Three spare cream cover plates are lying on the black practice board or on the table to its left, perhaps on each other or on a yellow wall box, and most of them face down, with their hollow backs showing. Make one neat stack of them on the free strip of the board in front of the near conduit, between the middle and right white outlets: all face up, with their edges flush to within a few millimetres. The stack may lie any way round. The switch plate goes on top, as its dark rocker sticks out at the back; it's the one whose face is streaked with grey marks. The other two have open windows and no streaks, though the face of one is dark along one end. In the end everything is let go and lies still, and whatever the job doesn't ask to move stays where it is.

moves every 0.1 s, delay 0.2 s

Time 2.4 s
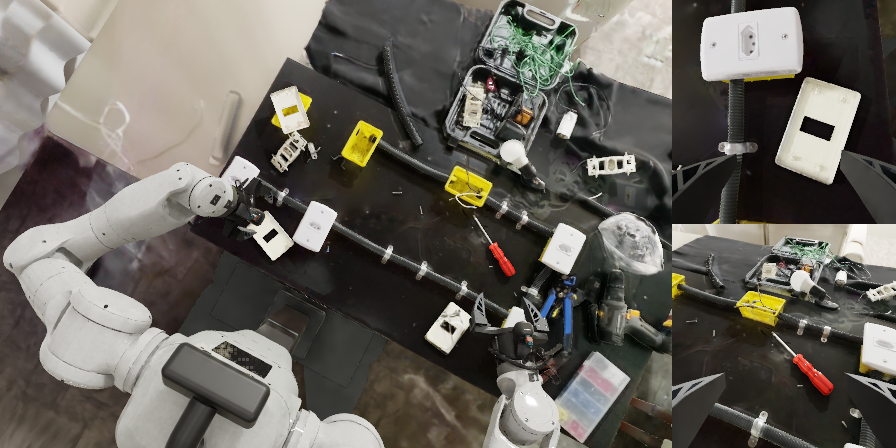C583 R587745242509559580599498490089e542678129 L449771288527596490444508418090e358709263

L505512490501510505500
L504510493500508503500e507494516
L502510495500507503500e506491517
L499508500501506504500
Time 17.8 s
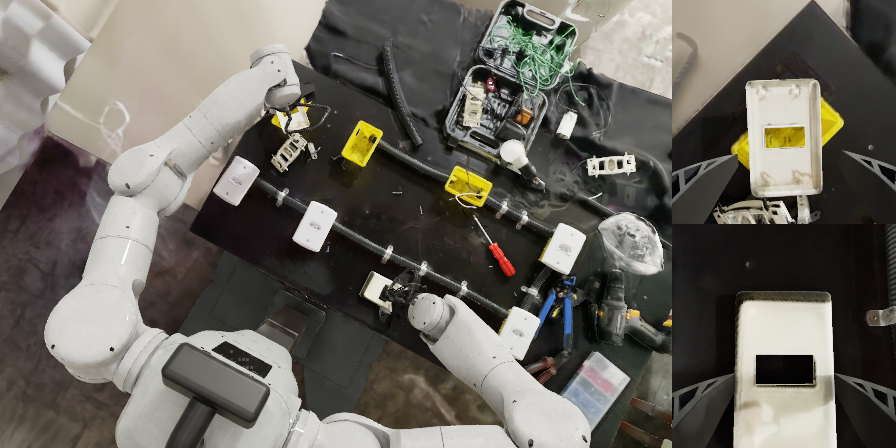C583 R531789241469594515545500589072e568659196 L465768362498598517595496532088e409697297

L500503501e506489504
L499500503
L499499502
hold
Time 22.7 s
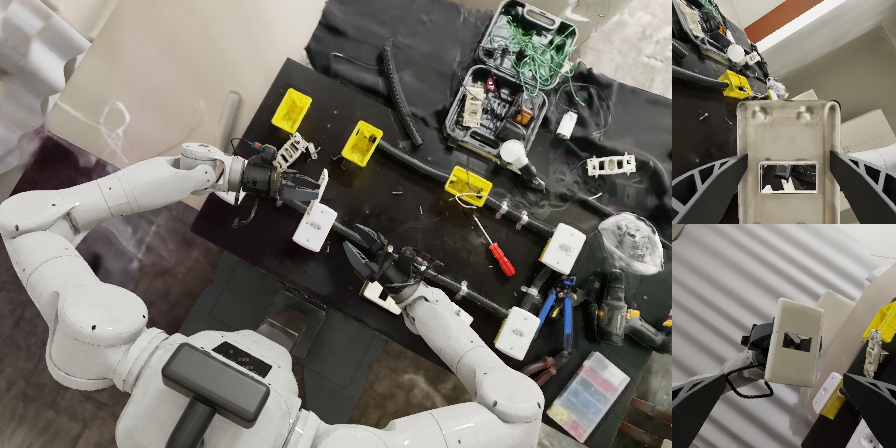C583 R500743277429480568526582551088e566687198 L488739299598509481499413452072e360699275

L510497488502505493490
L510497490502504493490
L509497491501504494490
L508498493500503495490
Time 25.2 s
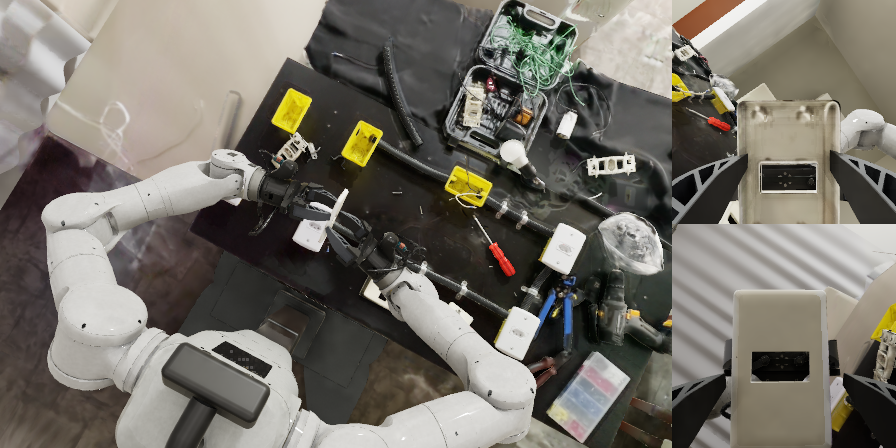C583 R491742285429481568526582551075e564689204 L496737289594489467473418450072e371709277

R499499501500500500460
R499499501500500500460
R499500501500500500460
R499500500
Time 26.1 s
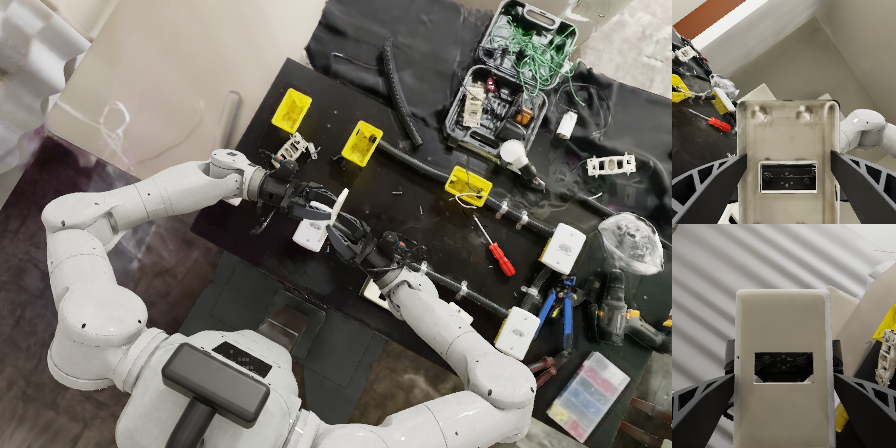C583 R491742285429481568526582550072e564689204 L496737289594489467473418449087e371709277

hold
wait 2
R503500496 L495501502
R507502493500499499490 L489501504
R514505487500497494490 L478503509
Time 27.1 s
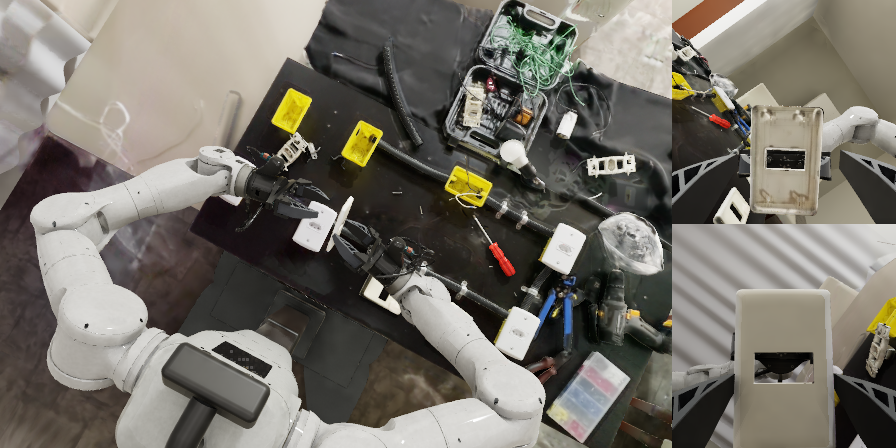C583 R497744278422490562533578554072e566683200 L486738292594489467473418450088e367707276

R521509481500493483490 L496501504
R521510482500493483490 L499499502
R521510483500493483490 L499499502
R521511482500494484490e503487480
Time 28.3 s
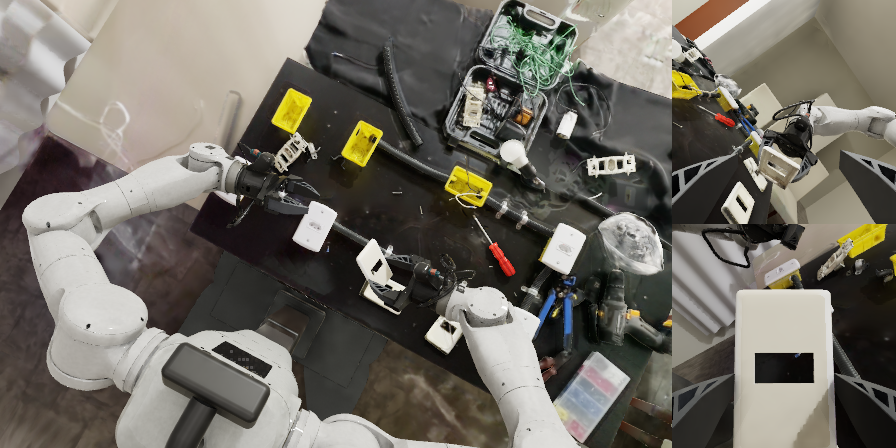C583 R521759255422553533557541571072e570665181 L483738294594489467473418450088e365705276

R518513483501493484490
R517514483500493484490
R516515483500493484490
R515516484500493485490
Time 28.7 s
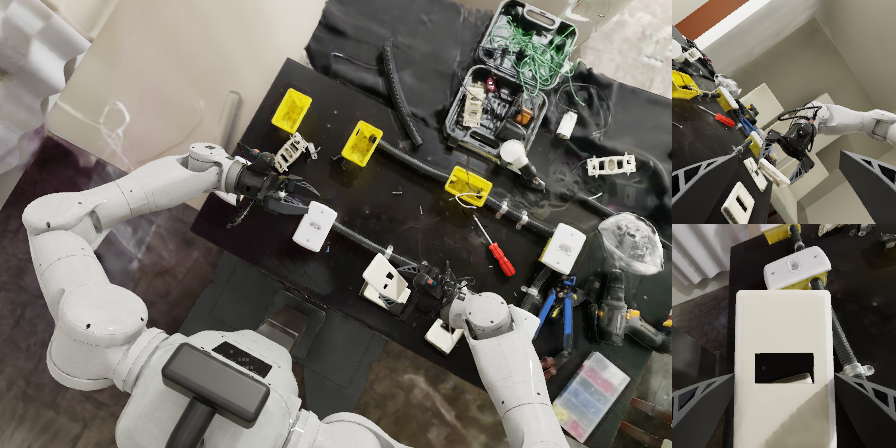C583 R529765247434571525557526578072e569663176 L483738294594489467473418450088e365705276

R515516485500493485490
R514517486500494485490
R510516488500495487490e499503492
R506512491500496490490
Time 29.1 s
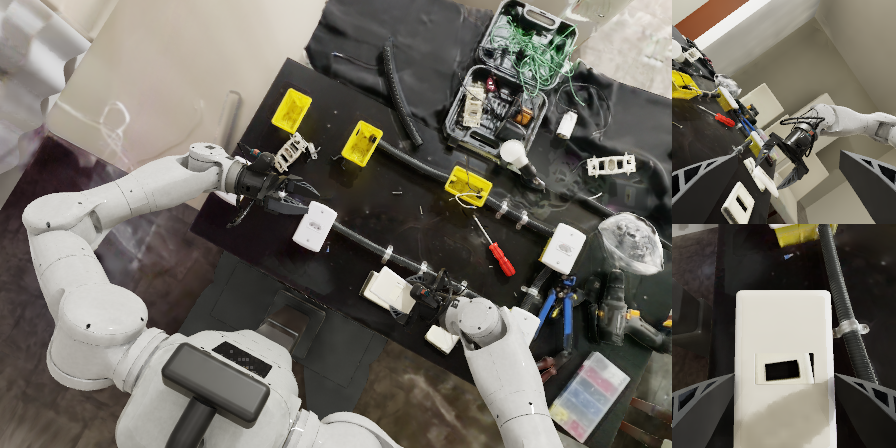C583 R536772241450585519553512584072e568662172 L483738294594489467473418450088e365705276

R504510494501496492490
R503510496500497493490
R502510496499498495490
R502508496500497496490
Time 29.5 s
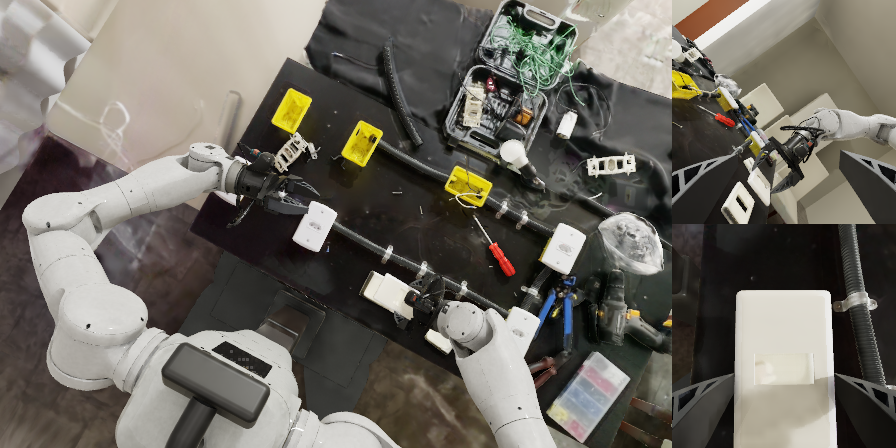C583 R539777239461590517549505587072e568663171 L483738294594489467473418450088e365705276

R502507496500498496490
R501505496499499497490
R500505497499499497490
R501506498500499497490
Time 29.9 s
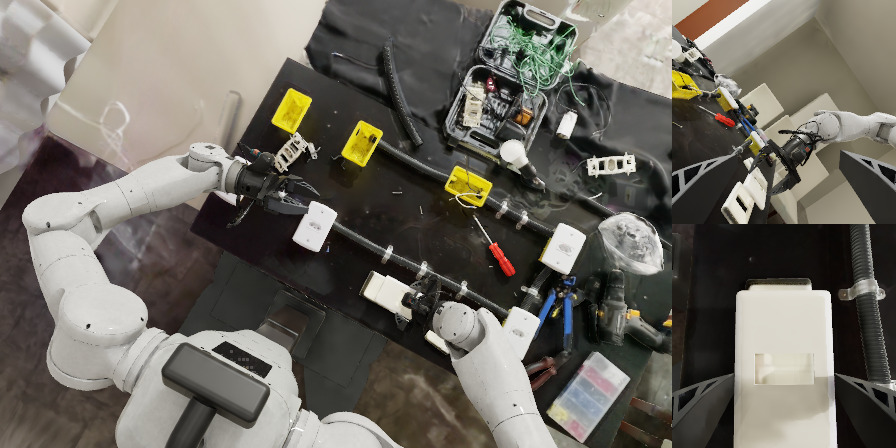C583 R539780237466592516547502588072e569663173 L483738294594489467473418450088e365705276

R500506497500498497490
R500505497
R499503498
hold
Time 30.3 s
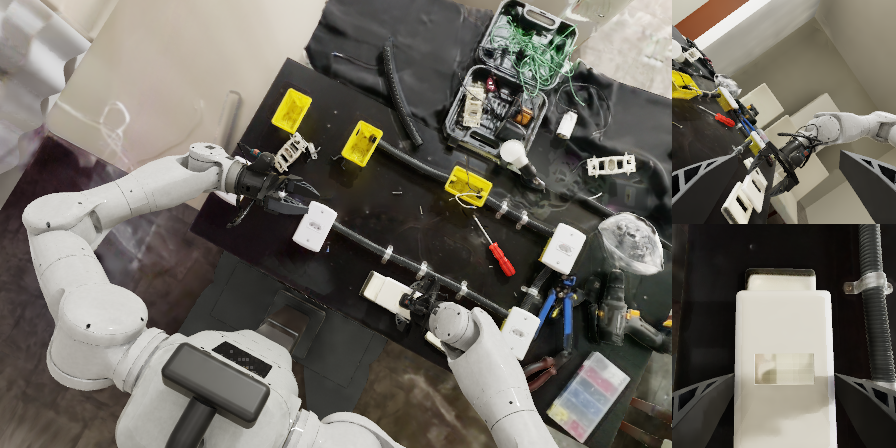C583 R540781237469594516545500589072e569662174 L483738294594489467473418450088e365705276

hold
hold
R498501501
R494502503
R488504506
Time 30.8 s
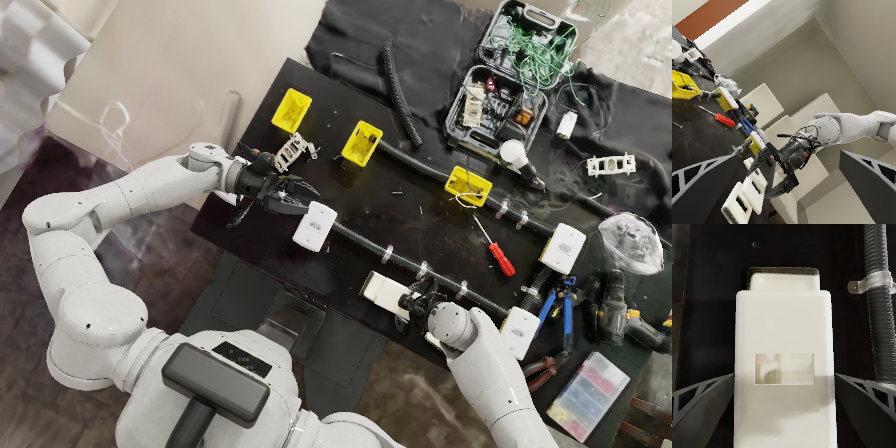C583 R539782237469594515545500589072e569662176 L483738294594489467473418450088e365705276

R485505507500501500490
R487504505
R489503504
R491504504
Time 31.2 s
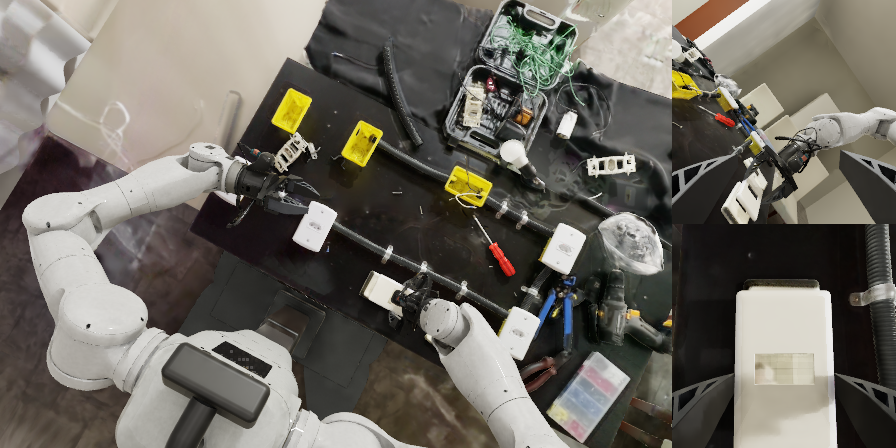C583 R535784239469594516546500589072e569663180 L483738294594489467473418450088e365705276

R492504503
R494503502
R496501502
R497503502
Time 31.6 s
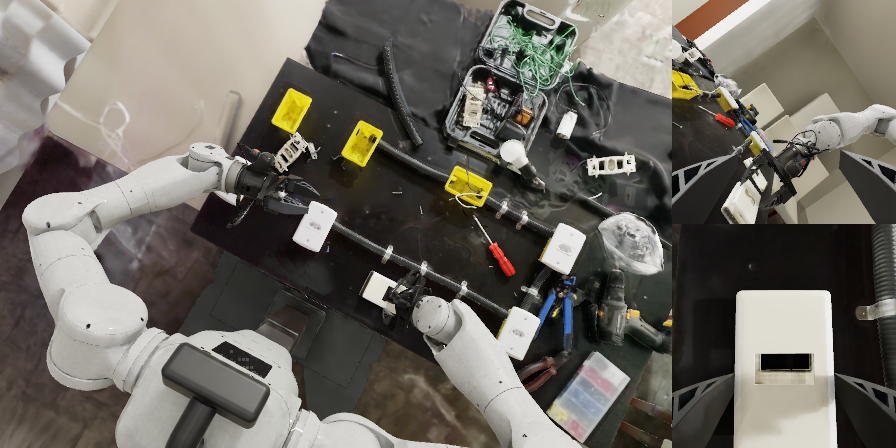C583 R532785240469594516546500589072e570663184 L483738294594489467473418450088e365705276

R498505501
R499504501
R500503501
R501503501
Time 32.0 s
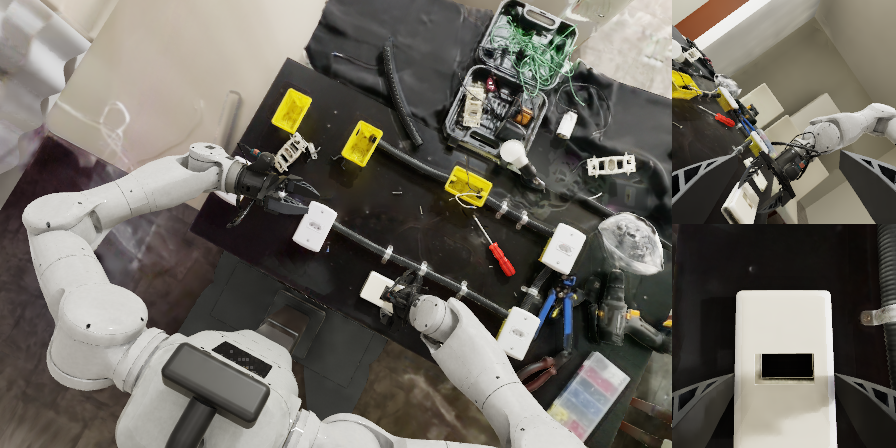C583 R531787240469594515546500589072e570664185 L483738294594489467473418450088e365705276

R501502501
hold
hold
hold
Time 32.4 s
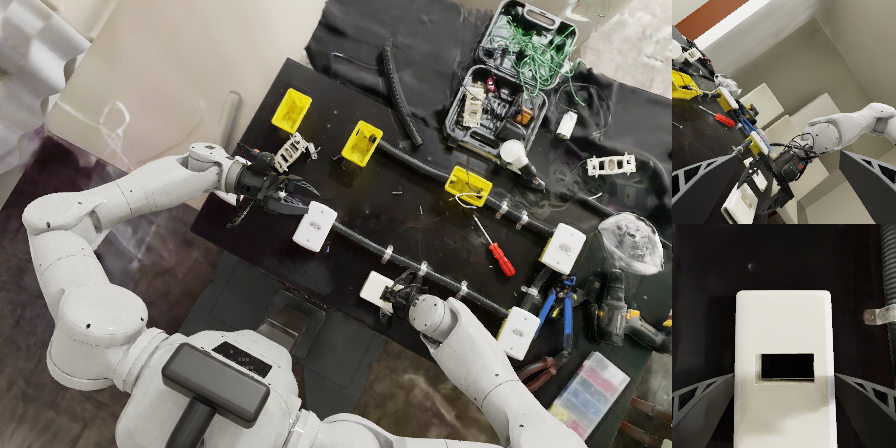C583 R531787241469594515546500589072e570664186 L483738294594489467473418450088e365705276

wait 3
R500500500500501500518
R500500500500501500518
R500500499500500500515
hold
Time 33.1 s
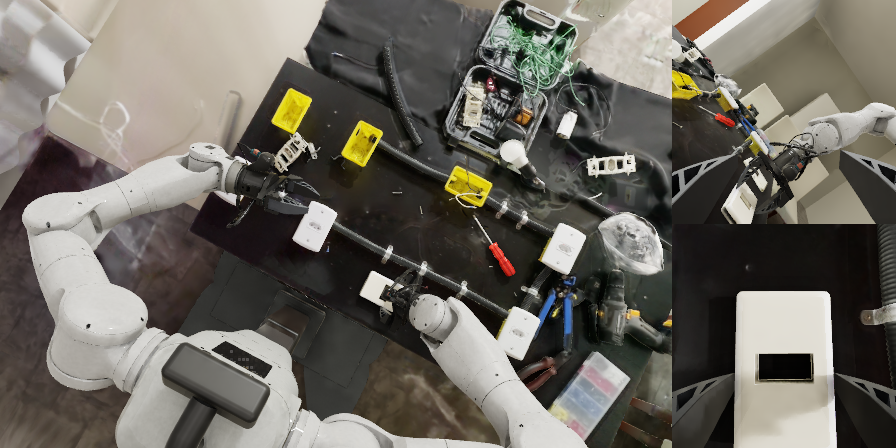C583 R531787241469594516547500589087e570664186 L483738294594489467473418450088e365705276

hold
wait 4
R500494500
R500488500
R501479500500496499500
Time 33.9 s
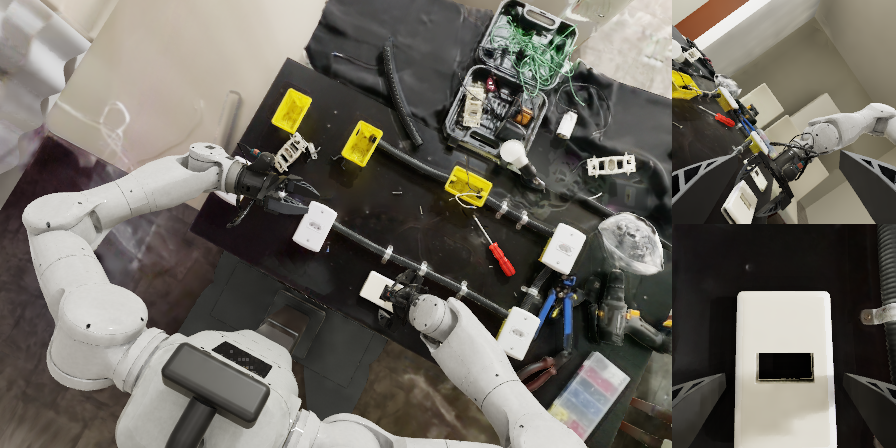C583 R531787241469594516546500589089e570663185 L483738294594489467473418450088e365705276

R503472499500493499500
R508472499501488498500
R512476497501484497500
R517480494501482498500
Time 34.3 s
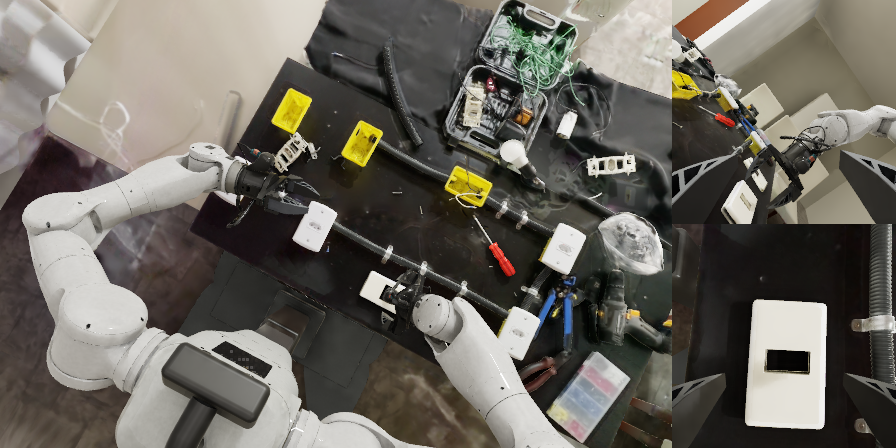C583 R532777240470594512536500593089e569660179 L483738294594489467473418449088e365705276

R521484492502481498500
R526489491501482497500
R526492491501483497500
R528495491501483497500
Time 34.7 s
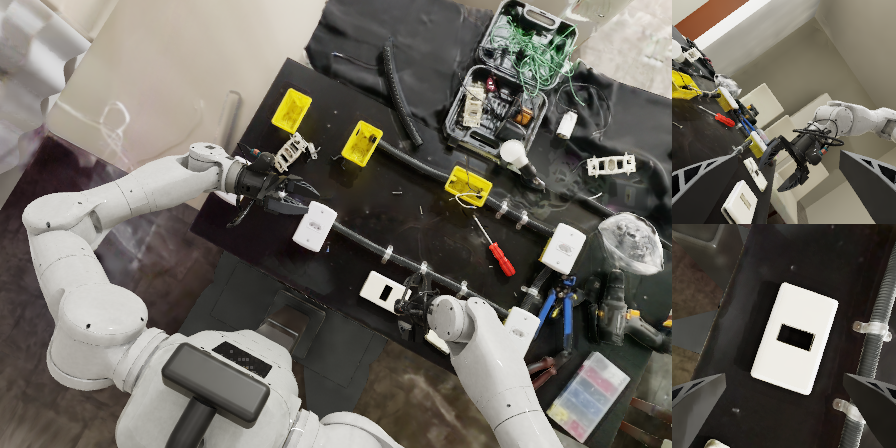C583 R540770236470595504508498600089e568657174 L483738294594489467473418449088e365705276

R527497490501482497500
R528500489500482497500
R528501489500482497500
R529503489500482496500e500502497
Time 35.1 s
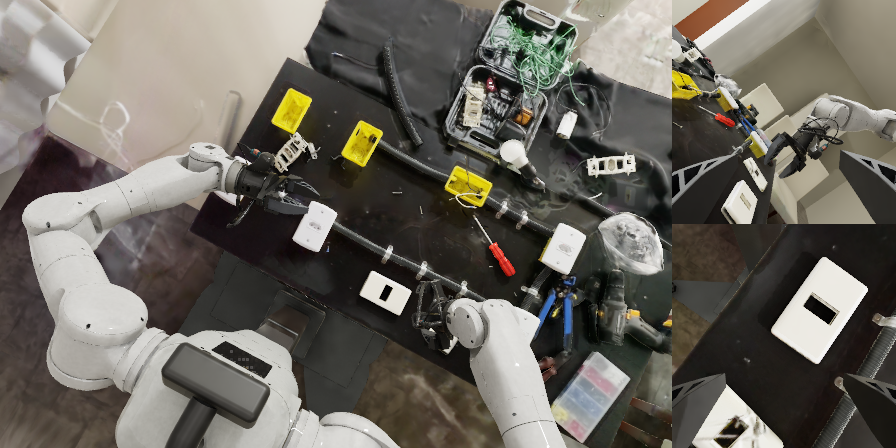C583 R550768232473596498480496598089e568656172 L483738294594489467473418449088e365705276

R528505489501482497500e500503497
R526508490501482498500
R526510489500482497500
R523513491500483497500
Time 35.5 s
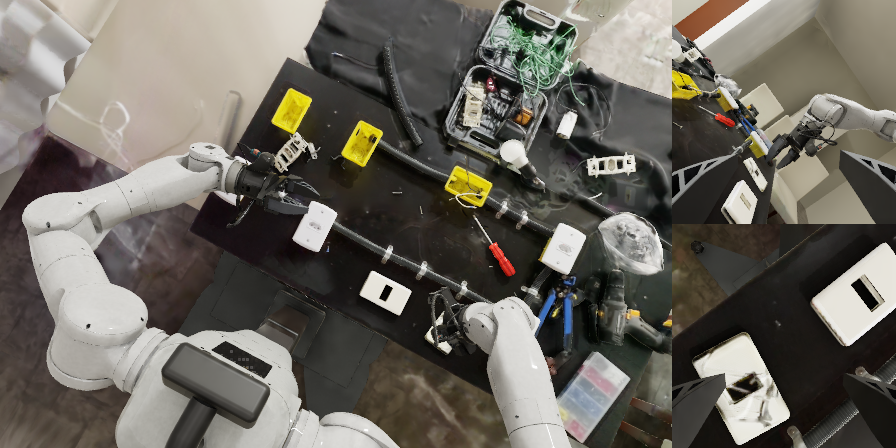C583 R561771227479597492453497588089e568656172 L483738294594489467473418449088e365705276

R518513494501485498500
R513510495500489498500
R509509497500491498500
R507509499500492499500
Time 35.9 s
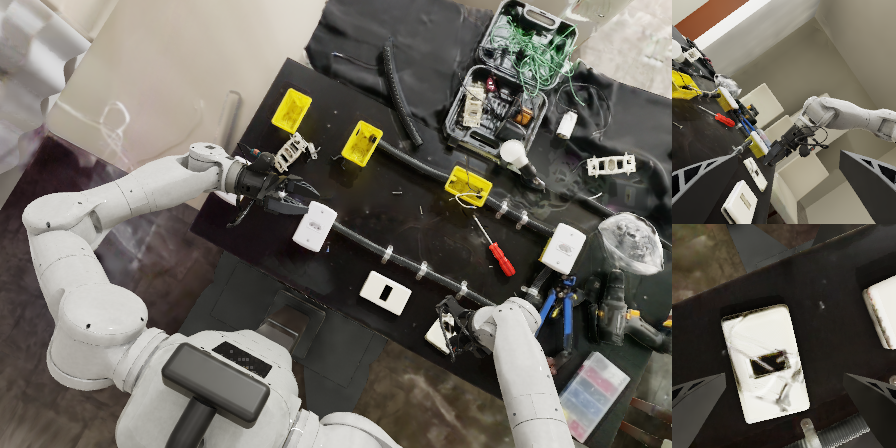C583 R569776224484598488434498575089e568657174 L483738294594489467473418449088e365705276

R505509498500493499500
R505507499500494499500
R504505499500495499500
R504503500500497499500
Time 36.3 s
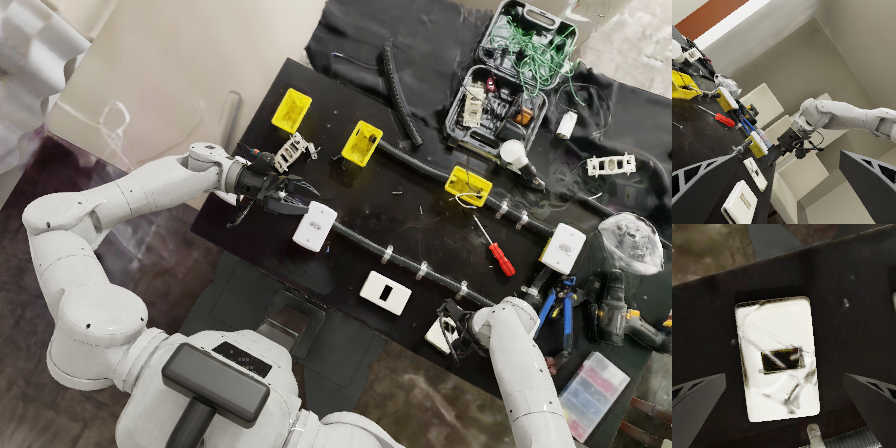C583 R570779223487598487427499568089e569658176 L483738294594489467473418449088e365705276

R502504501500497500500e501495510
R502505501500496500500e501495513
R504505498499496499500
R503505498500497499500
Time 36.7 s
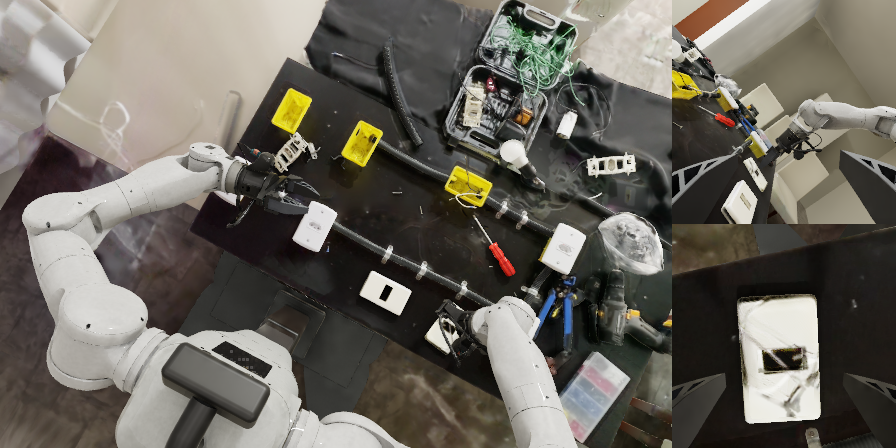C583 R571781223488598487423499564089e569658178 L483738294594489467473418449088e365705276

R502502500
hold
hold
hold
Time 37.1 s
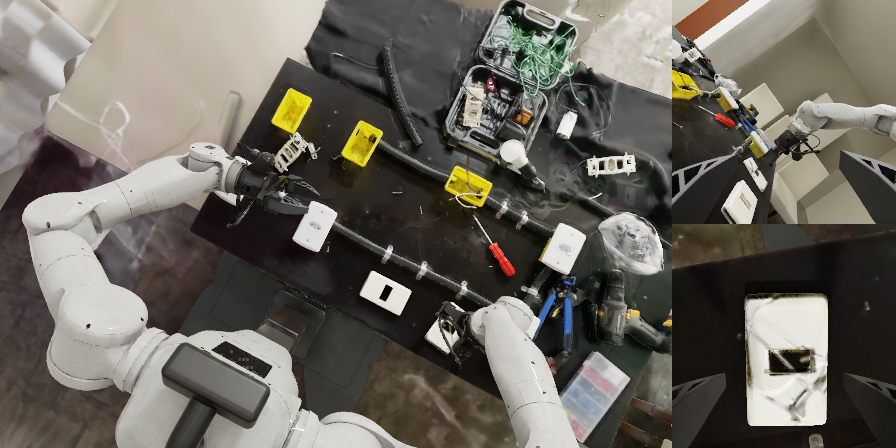C583 R572782222489598486421500562089e569658180 L483738294594489467473418449088e365705276

R500503501
R499505501
R499509500
R499512501
R500512500
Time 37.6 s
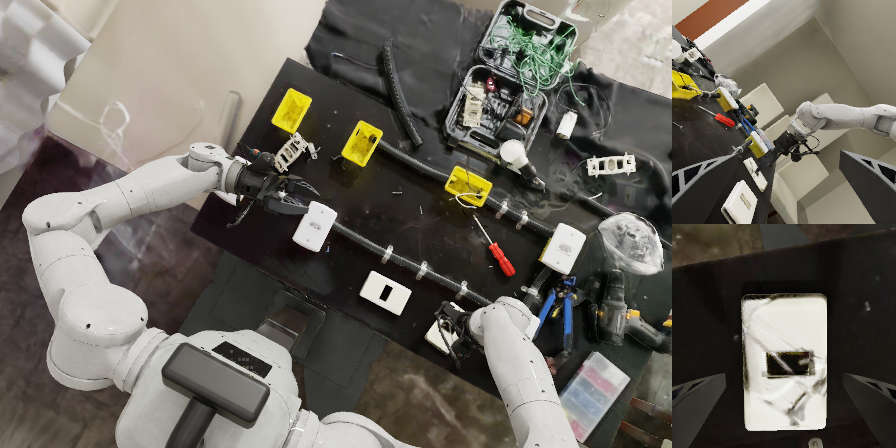C583 R571784223489599487422499562089e569658181 L483738294594489467473418449088e365705276

R500511500e500502515
R501508501e500500512
R501505498
R501502499499499500460
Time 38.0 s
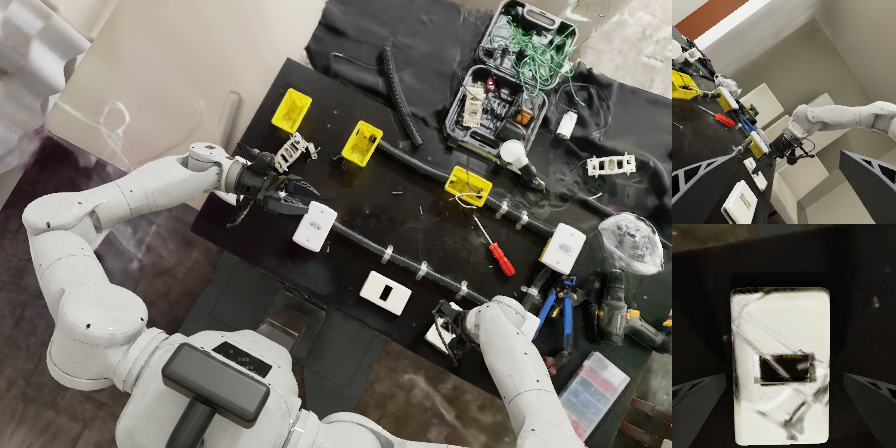C583 R571788223489599487421499562089e569659185 L483738294594489467473418449088e365705276

R501500501500499500460
R501500501500500499460
R500500501500500500460
R499500500500500500460
